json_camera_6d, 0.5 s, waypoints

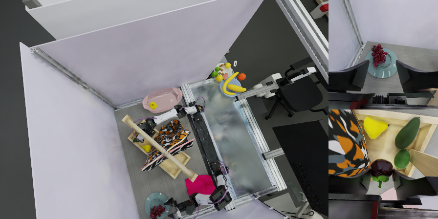R -136 217 1286, -17 63 76, -85 -48 22, 64. L 26 798 1132, -93 36 -2, -36 -93 11, 85. Camera 1432, 0 -23 -97
{"right": {"position": [-0.136, 0.217, 1.286], "rotation": [-0.502, 0.606, -0.618, -0.849, -0.481, 0.218], "gripper": 0.064}, "left": {"position": [0.026, 0.798, 1.132], "rotation": [-0.019, -0.107, -0.994, -0.359, -0.927, 0.106], "gripper": 0.085}}

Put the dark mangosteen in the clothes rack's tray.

{"right": {"position": [-0.159, 0.300, 1.345], "rotation": [-0.357, 0.519, -0.777, -0.925, -0.315, 0.214], "gripper": 0.030}, "left": {"position": [0.026, 0.798, 1.133], "rotation": [-0.018, -0.108, -0.994, -0.359, -0.927, 0.108], "gripper": 0.086}}
